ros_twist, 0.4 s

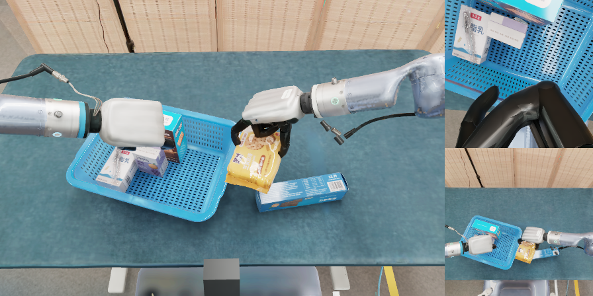R 352 -64 177, -54 20 -82, 33 94 1, 68, tips -23 85 127, -34 141 136, -34 78 86, -46 79 69, -62 78 62. L 350 160 190, -1 6 -100, 8 -99 -6, 49, tips 22 91 120, 39 132 134, 37 79 83, 48 81 66, 63 82 57. Camera 1 -6 694, 57 3 -82, 3 -100 -1

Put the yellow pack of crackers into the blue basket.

right_twist: {linear: {x: 0.047, y: 0.262, z: -0.021}, angular: {x: 0.01, y: 0.00, z: 0.00}}
right_gripper: {position: 0.052}
right_thumb: {thumb_x: 0.000, thumb_y: 0.000, thumb_z: 0.000}
right_index: {index_x: 0.000, index_y: 0.000, index_z: 0.000}
right_middle: {middle_x: 0.000, middle_y: 0.000, middle_z: 0.000}
right_ring: {ring_x: 0.000, ring_y: 0.000, ring_z: 0.000}
right_little: {little_x: 0.000, little_y: 0.000, little_z: 0.000}
left_twist: {linear: {x: -0.012, y: 0.274, z: 0.052}, angular: {x: -0.26, y: -0.10, z: 0.65}}
left_gripper: {position: 0.055}
left_thumb: {thumb_x: 0.000, thumb_y: 0.000, thumb_z: 0.000}
left_index: {index_x: 0.000, index_y: 0.000, index_z: 0.000}
left_middle: {middle_x: 0.000, middle_y: 0.000, middle_z: 0.000}
left_ring: {ring_x: 0.000, ring_y: 0.000, ring_z: 0.000}
left_little: {little_x: 0.000, little_y: 0.000, little_z: 0.000}
